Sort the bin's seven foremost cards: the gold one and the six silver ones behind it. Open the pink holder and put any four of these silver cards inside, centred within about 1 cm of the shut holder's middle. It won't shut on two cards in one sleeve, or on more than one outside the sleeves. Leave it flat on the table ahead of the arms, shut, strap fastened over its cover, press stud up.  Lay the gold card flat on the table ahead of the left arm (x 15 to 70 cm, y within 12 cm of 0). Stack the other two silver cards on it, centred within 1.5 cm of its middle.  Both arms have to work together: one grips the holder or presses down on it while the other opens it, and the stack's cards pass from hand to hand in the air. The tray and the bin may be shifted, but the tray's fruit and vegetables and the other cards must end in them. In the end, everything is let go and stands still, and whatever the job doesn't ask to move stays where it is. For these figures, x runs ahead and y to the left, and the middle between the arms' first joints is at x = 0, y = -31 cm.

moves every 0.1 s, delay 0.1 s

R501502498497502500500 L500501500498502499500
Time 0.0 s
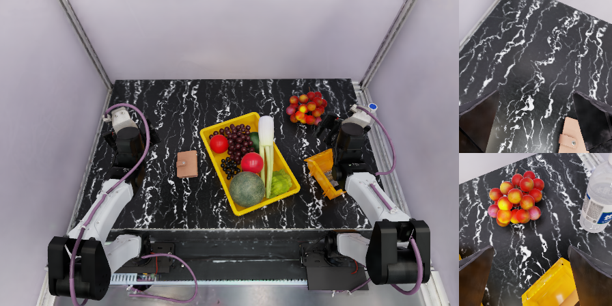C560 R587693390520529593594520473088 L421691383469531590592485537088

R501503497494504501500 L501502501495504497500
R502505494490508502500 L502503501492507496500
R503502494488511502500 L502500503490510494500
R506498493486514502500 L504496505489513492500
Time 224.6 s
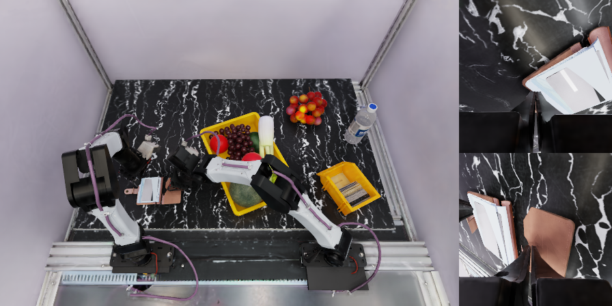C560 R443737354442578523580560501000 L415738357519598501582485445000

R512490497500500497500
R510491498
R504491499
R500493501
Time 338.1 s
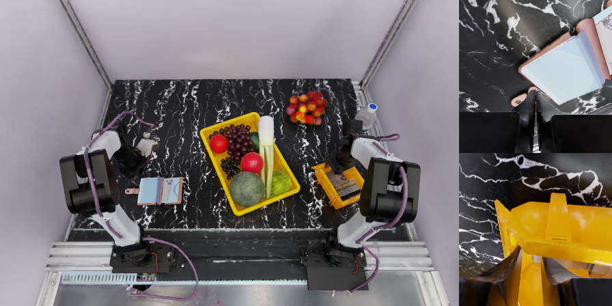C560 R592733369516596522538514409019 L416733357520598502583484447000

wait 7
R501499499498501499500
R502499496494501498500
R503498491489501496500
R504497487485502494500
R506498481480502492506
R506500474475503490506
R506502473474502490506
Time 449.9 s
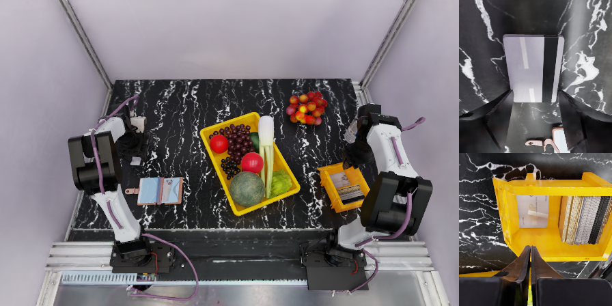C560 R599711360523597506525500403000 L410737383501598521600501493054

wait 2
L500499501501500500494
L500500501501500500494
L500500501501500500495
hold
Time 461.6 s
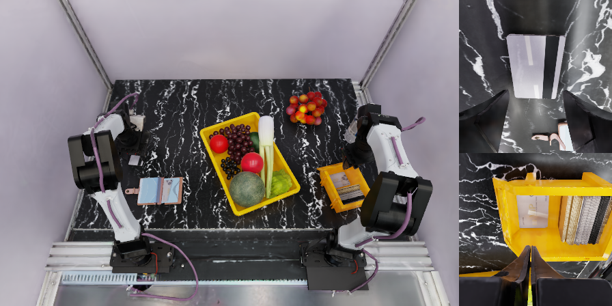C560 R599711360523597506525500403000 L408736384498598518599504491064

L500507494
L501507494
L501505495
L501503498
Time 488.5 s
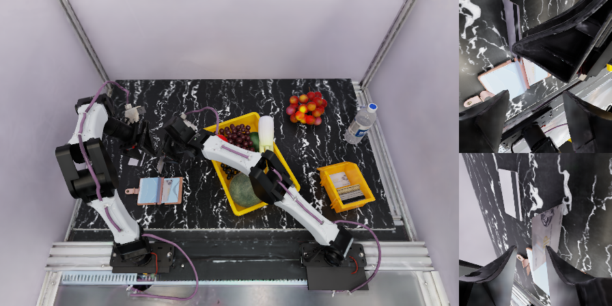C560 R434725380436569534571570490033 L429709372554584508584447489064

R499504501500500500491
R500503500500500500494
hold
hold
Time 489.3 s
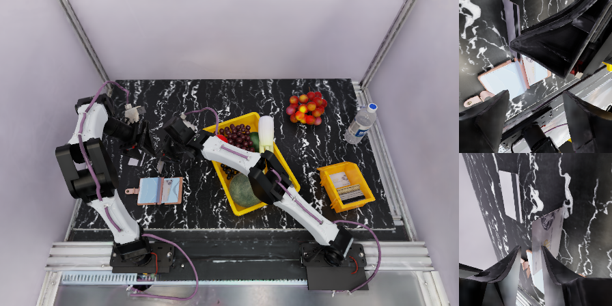C560 R433726380436569534570570490020 L429709372554584508584447489064

hold
hold
hold
R501502499499500499495
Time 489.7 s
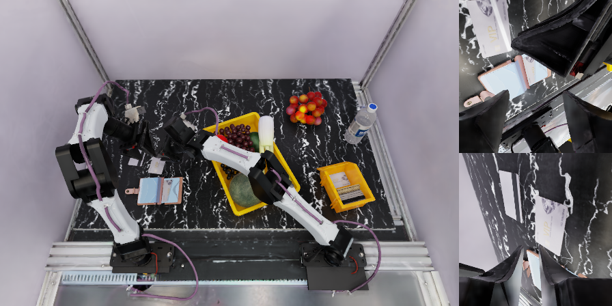C560 R433725380436569534570570490017 L429709372554584508584447489064

R501502499499500499495
R501503499
hold
hold
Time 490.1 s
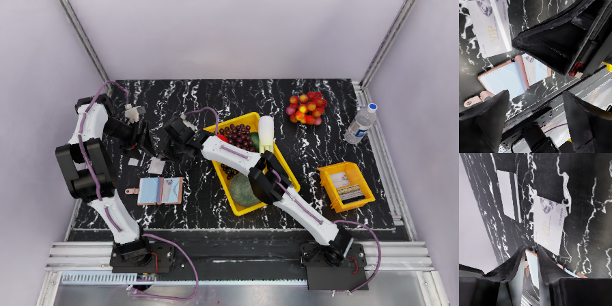C560 R433726380437570534571570490013 L429709372554584508584447489064

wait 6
R500500500500500500494
R500500500500500500494
hold
hold
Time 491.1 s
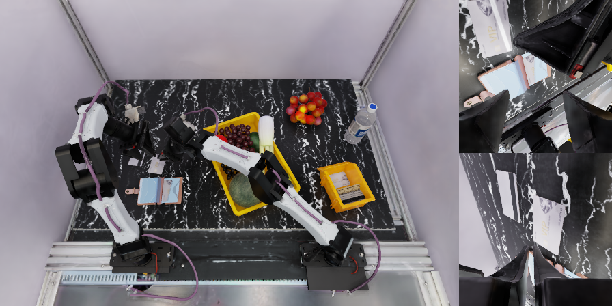C560 R433726380437570534571570490004 L429709372554584508584447489064

hold
hold
R500499500500500500496
hold
hold
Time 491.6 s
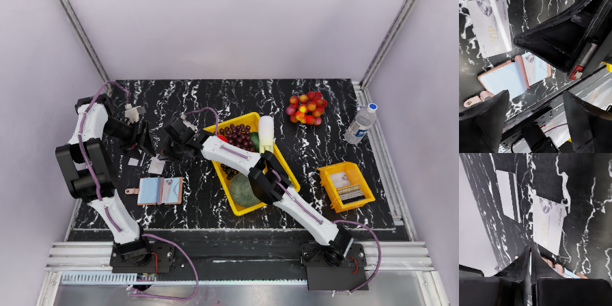C560 R433726380437570534571570490000 L429709372554584508584447489064

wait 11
R503495498500500500514
R506489497500500500507
R513482494500500501509
R519474491
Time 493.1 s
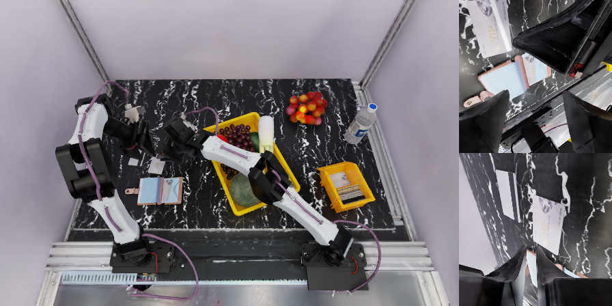C560 R434727380437571533572569489008 L429709372554584508584447489064

R525461491502500505506
R524443495505499512500
R526439496507499516505 L500504500500500504500
R527441500507499517500 L499508501501500507500
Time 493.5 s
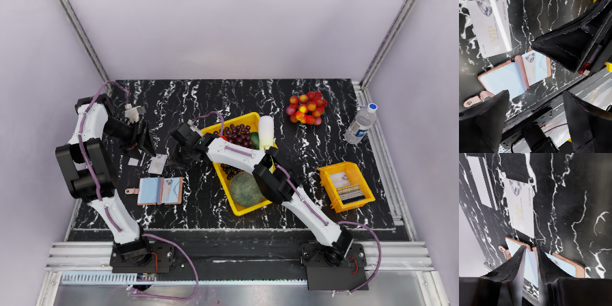C560 R443727374441575530575565487012 L429709372554584508584447489064

R529449502507499517505 L498515502502500512500
R530455502506499516500 L497519503504501517500
R530460499505498515505 L495523506506502522500
R528459497505498515500 L493525509507501526500
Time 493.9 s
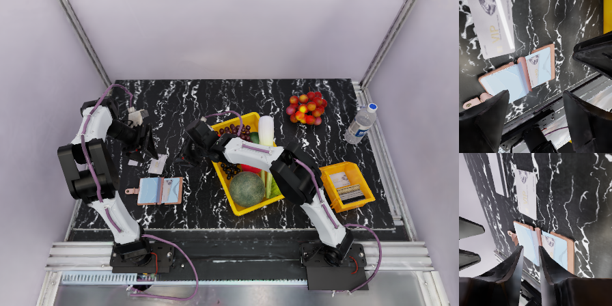C560 R453719372434568533568572488017 L430713371549587507587452490064

R525459497506498515500 L490528511508501529500
R524460496506498514500 L488531513509500531500
R521463497506498513500 L486531515510500532500
R520467497505498512500 L485530517511499532500
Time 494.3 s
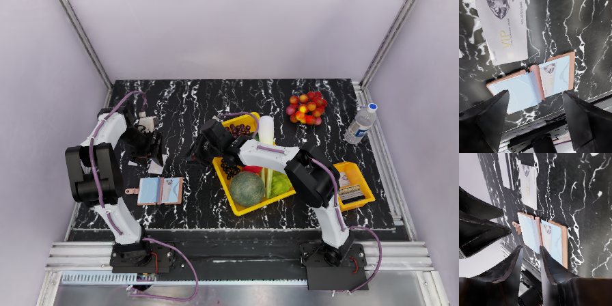C560 R461714371429562534563577489019 L431722370530595507595472485064

R517471497504498510505 L484525518510498526500
R516474497504498509505 L484520518510498520500
R512477498503498508500 L485516517509497514500
R509480499503498507500 L487516514507498510500
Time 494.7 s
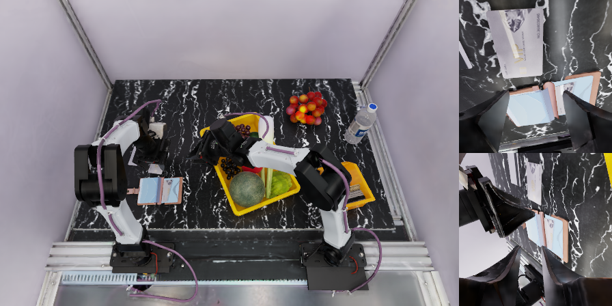C560 R465710370426558534559581490023 L430731371511599512598491483064

R506482500503498506500 L490512511505498508500
R505484499503499505500 L492507510504499507500
R506484499503499504500 L493505508503499506500
R506485499503499504500 L493505506502499506500
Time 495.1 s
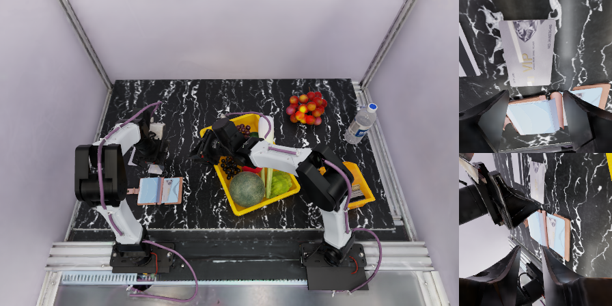C560 R465709370425556534557582491023 L429733372508598516599495484064

R505485500503499504500 L494505504501500506500
R503488501502499503500 L494505504501500506500
R501495501 L495505503500500505500
L496504502500500503500
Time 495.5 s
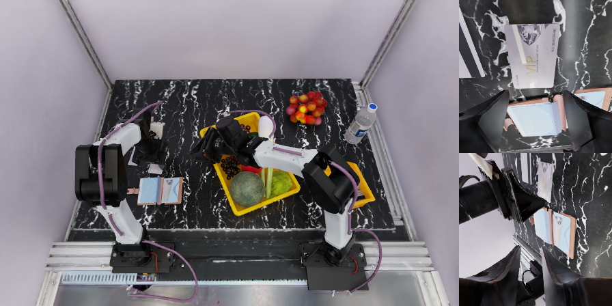C560 R467704370422552535554584493023 L428733374505598517599498484064

R500504498 L497504500
R500505499 L499503500
R500505499
R500505499
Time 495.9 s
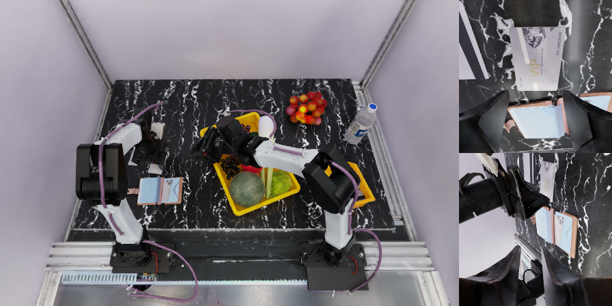C560 R467704370422552535553584493023 L427734374503598517599500484064

R500504499
R500504499
R500504499
R500504499
R500504500
R500504500 L501503499
R500504499 L501506499
R500504499 L501509499
R500504500 L501509500
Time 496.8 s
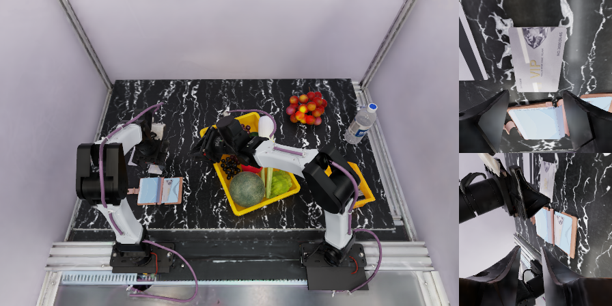C560 R467704370422552535553584494023 L427735373502599517599500484064

R500503500 L501508501
R500503500 L501507502
R500503499 L501505502
R500503500 L501503502
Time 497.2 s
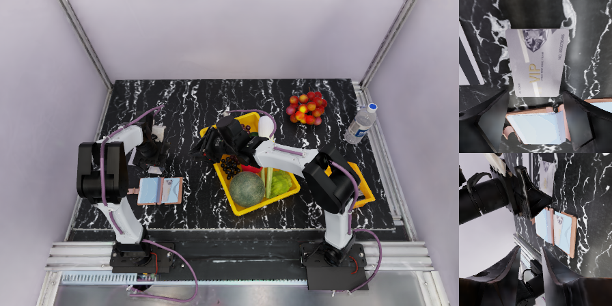C560 R467704370422552535554584494023 L427737373503599516599500484064

R500502500 L501501501500501499492
R500502501 L501500501500501499492
R500502501 L501500501500501499493
hold
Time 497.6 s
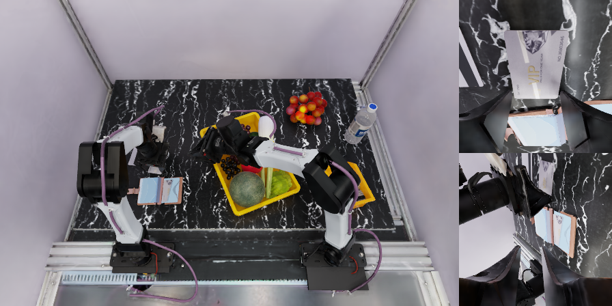C560 R467704370422553535554584494023 L427738373503599517599500484058

hold
hold
L501500501500500500494
L500500501500500500494
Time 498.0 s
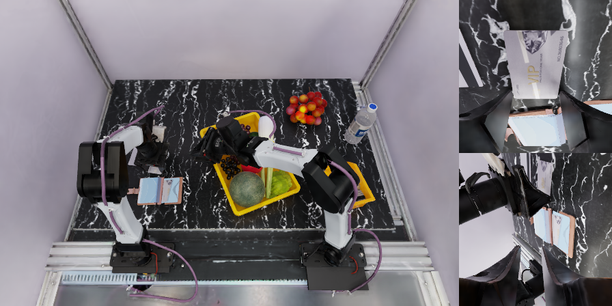C560 R467705370422553534554584493023 L427738373503599516599500484056

hold
hold
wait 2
L500500501501500500493
L500500501500500500493
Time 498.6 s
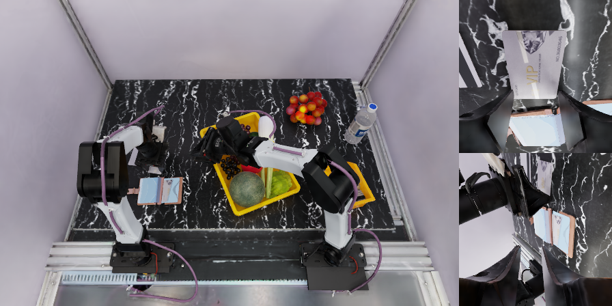C560 R467705370422553534554584493023 L428738373504599516599499484053

L500500501500500500493
L500500501500500500504
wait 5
L499495501
L499489501
L500485501
L501480499
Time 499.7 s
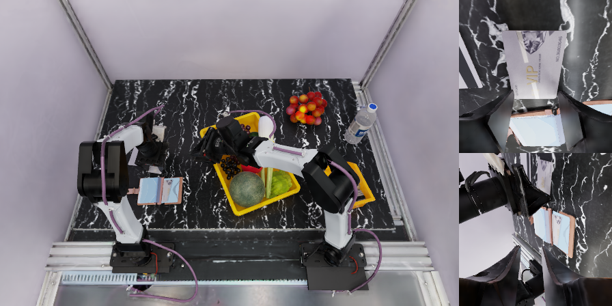C560 R467705370422553534554584493023 L428738374504599516599499484053

L508476495500500494500
L515472490500499488500
L523467487500499482500
L529462487501499478500
